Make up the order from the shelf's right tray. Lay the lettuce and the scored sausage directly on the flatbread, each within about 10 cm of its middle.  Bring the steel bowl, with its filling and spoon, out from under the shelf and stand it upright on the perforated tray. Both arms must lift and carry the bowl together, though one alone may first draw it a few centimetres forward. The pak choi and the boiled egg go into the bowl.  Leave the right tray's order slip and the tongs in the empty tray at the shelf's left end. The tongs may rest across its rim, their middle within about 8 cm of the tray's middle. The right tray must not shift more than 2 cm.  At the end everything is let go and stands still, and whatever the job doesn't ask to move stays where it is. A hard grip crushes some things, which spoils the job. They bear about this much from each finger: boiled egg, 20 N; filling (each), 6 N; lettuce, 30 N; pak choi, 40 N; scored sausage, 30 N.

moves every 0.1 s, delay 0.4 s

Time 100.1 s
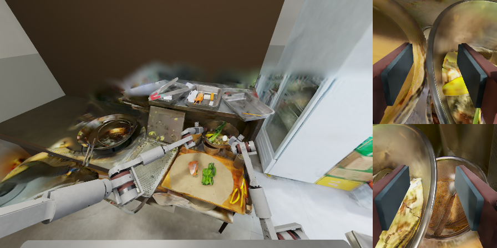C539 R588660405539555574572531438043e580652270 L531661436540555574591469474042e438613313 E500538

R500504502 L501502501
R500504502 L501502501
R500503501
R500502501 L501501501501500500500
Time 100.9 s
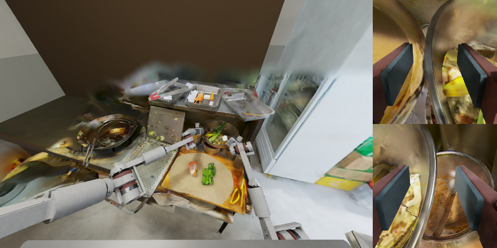C539 R588664407540556573572530438043e580652270 L533663437540554574591469473042e440612313 E500538

R500504501 L501502501
R500503501 L500502501
R500501501500500500460 L500500500500500500460
R500499500500500500460 L500499500500500500460
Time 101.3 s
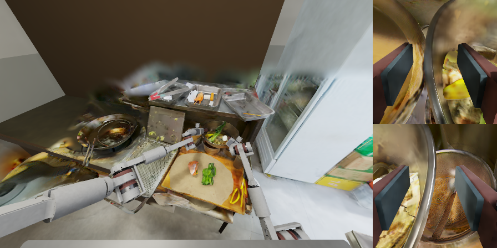C539 R588665408540555573572530438043e581652270 L533664438540554574591469474042e441611314 E500538

R500499500500500500468 L500500500500500500469
R501500500500500500488 L500500500500500500489
R500499500500499499493 L500500500501501501495
R500499500500499499493 L500499500501501501495
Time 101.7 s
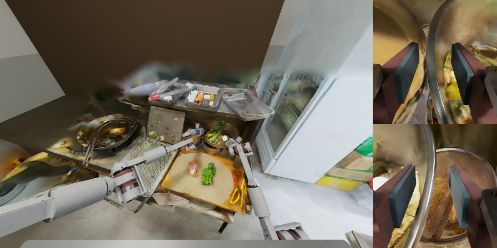C539 R588666408540555573572530438022e581652270 L533665438540554574591469474021e441611314 E500538

R500500500500500499493 L500500500500501501495
R500498500 L500498500
R500496500e504499503 L500496500
R500497500e505499502 L500497500
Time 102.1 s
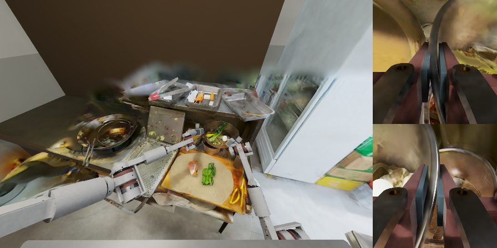C539 R588666408540555573571532437008e581652270 L533665438540554574591467475006e441611314 E500538

hold
hold
hold
R499491498 L499491498
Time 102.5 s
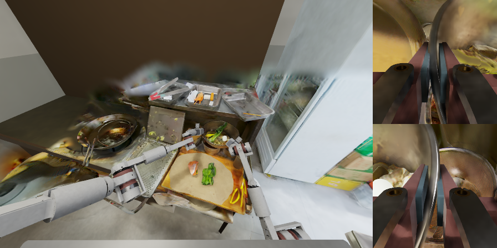C539 R588666408540555573571531437008e581652270 L533665437540555574591468474006e441611314 E500538

R498483495 L498483496
R492479488 L493479488
R486478482 L487479481
R483478477 L483480476
R481478474 L482480473
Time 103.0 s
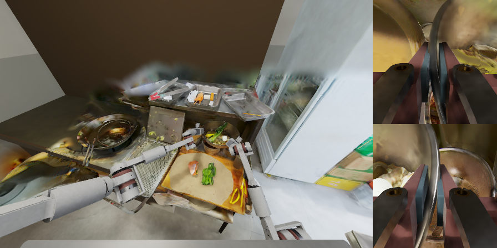C539 R588665407540556573572531437008e581652270 L533663437540555574591468474006e439612314 E500538

R480478473 L482479473e476523488
R480478474e495501494 L481479473e481522486
R480478474e498501497 L482479473
R481477474 L482479473
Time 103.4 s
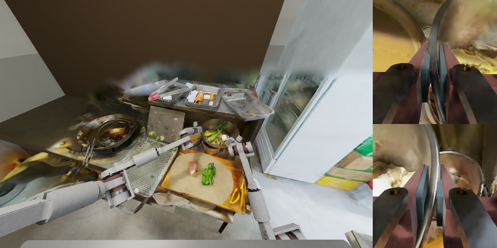C539 R583656399540556573572530437007e578652268 L527654428540555574591468474006e428619313 E500538

R481477474 L482479473
R480478473 L481479472e488516486
R480478473e497498503 L482479473e493516484
R480478474e500498507 L483479473
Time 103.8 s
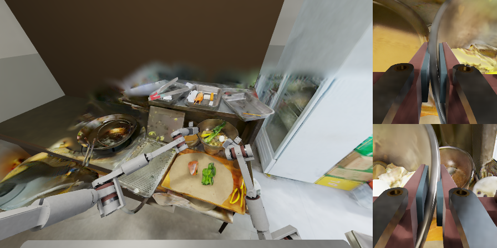C539 R575647387540556573572530437007e575653265 L520645416540555573591468474006e419626308 E500538

R486483484501499500494 L486486481
R489490491 L490492488501499500495
R491493493500499500494 L491494490e504509489
R491493493e509499510 L492494490e506510488
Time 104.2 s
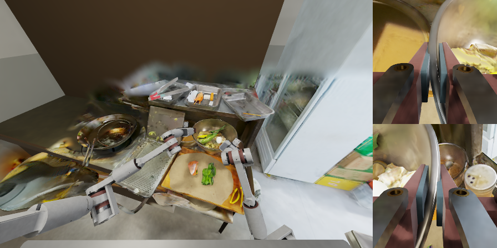C539 R567638375541556572572530437007e571652264 L512637405540555573591468474006e414632303 E500538

R492494494501499501494e512499512 L492495491499499500495
R492494497501498500494 L491497492500498500495
R491497497501498500494 L490498492500498499495
R490498498501497501494 L489499492499497499495
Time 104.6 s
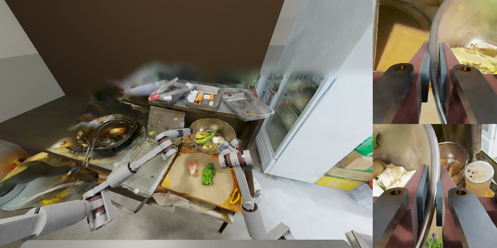C539 R563634371540556573573529438007e570652265 L507633399539554574591469475006e412635300 E500538

R490498498e508499508 L488499492e503508489
R491498498500498500494e509498511 L490499493500498500495e503509488
R491498500500497499494 L489501494500497499495
R491501501501497500494 L489502494500496499495
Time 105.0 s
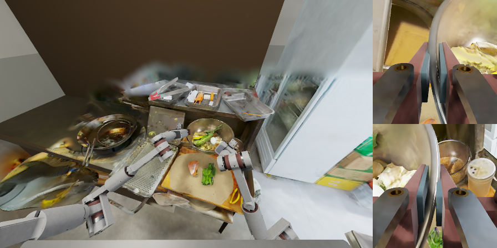C539 R560633369537556574575530440007e572651267 L503632396537555575592469477006e412637297 E500538

R490502502501497501494 L488503494500496500495
R490502502500497501494e508499505 L488502494500496500495
R491502502500497501494e509499508 L488502494500497499495
R491502503501497500494 L489503495499497499495e503508488
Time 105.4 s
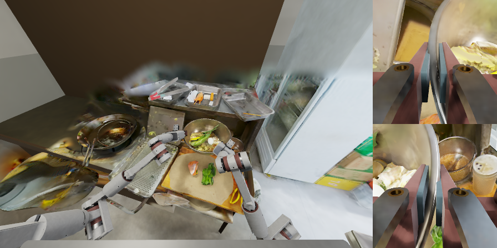C539 R556633368535556576577529443007e574651270 L498632393534554577593469481006e412640293 E500538

R490503504501496500494 L488504495499496500495e505508487
R490503504500496501494 L488505495500496499495
R491504504500497501494 L488505495500496499495
R491504504500497500494 L489504496500496499495
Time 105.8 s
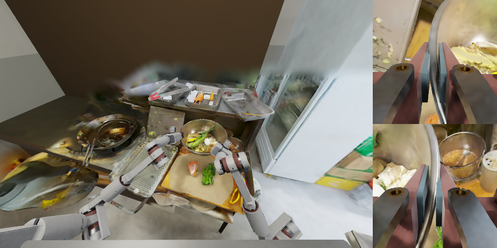C539 R551634369530556577580530447007e576651271 L493633391530554578594469485006e411643290 E500538

R491504503500497500494e508499505 L489504496500496499495
R490504504500496501494e508499505 L488505495499495499495
R490503505501496501494 L487504495499495499495e504506488
R490504504500497501494 L488504495500496499495e503507487
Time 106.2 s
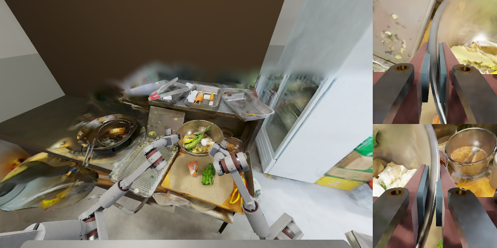C539 R547636371526556579583530452006e577652270 L487635389526554580595469491006e411646285 E500538

R490504503500497500494 L489504495500496499495
R490504504501497501494 L489505495500496500495
R490504505500496501494 L488505495500496499495
R489505504500496500494 L487505495499495499495
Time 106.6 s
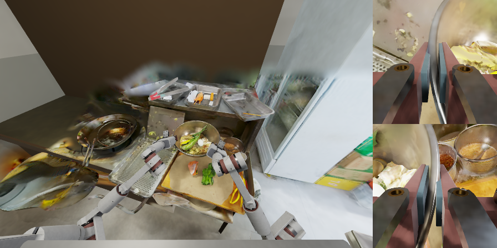C539 R543638373521556580585530457006e579652271 L482637388521554581595469496006e411648281 E500538

R489504504500497500494 L487505495499495499495
R490504504500497501494 L490504496500496499495
R490504505500496501494e506499503 L489505495500496499495
R489504505500496501494e506499504 L488504495500495499495e504505487
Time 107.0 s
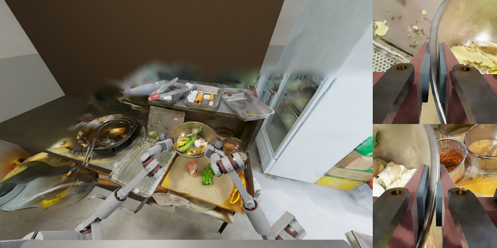C539 R539640374516556581588530462006e580652271 L477639386516554582595469502006e410650277 E500538

R489504505501496500494 L488505495500495499495e505505486
R489504504501497501494 L489505495500496499495
R489504504500497501494 L489505495499496499495
R489504505500496500494 L489504495499495499495
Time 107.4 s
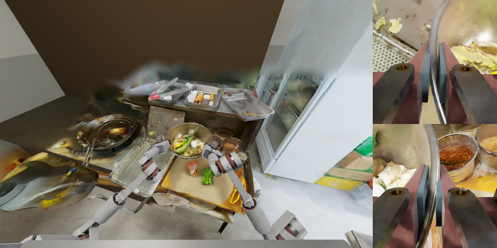C539 R534642376511556582590530468006e581652272 L472641384511554583595469508006e410652274 E500538

R488504505500496500494 L488504495500495499495
R488504505500496500494 L488505495500495499495
R488504505500496501494 L488506495500495499495
R489504504500497501494 L489505495500496499495
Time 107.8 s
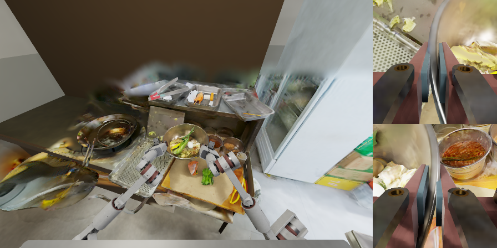C539 R529644378506556583591530473006e582652272 L467643382506555584594470513006e411653269 E500538

R489504504500497501494 L489505495500496499495
R487504505500496501494 L488504495500495499495e504503488
R488504505500496501494 L488505495500495499495e505503488
R488504505500496501494 L489505495500495499495
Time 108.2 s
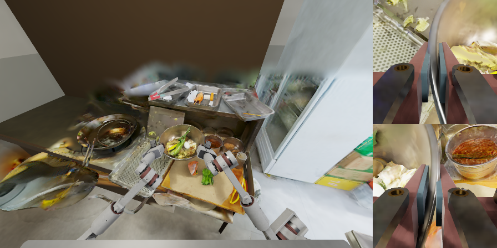C539 R524646380501556583593530479006e583652273 L462645380501554584593469519006e410655266 E500538

R489504504500497501494 L490505495500496499495
R489504504500497501494 L490505495500496499495
R487504505500497501494 L489504496500495499495
R487504505500497500494 L488504496500495499495
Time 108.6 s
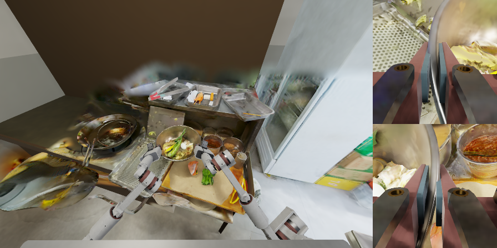C539 R519648382495556583594530485006e583651274 L457647378495554584592469525006e411656262 E500538

R488504505500496500494 L489505495500495499495
R489504505500496501494 L490505495500496499495
R489504505500497501494 L490504496500496499495
R488504504500497501494 L489504496500495499495
